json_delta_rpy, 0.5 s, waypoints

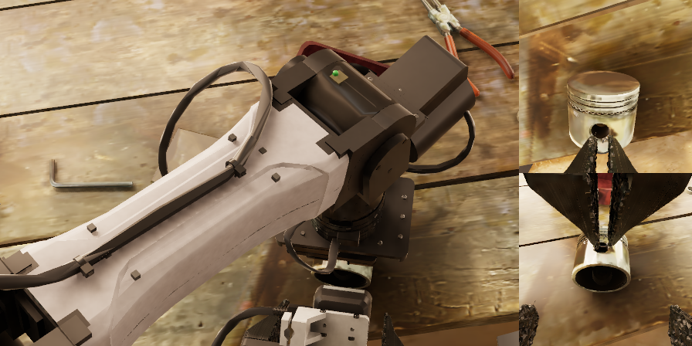R 189 -36 64, 82 -31 -47, -35 -94 2, 85. L 252 -58 77, 6 -2 -100, -34 -94 0, 10. Camera -2 6 761, 44 0 -90, -17 -98 -8

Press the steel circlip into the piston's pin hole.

{"right": {"position": {"x": -0.1, "y": 0.3, "z": -0.6}, "rotation": {"roll": 0.2, "pitch": 0.2, "yaw": -0.1}, "grip": 0.92}, "left": {"position": {"x": 2.2, "y": -0.5, "z": -2.7}, "rotation": {"roll": 0.0, "pitch": 0.0, "yaw": 0.5}, "grip": 0.04}}
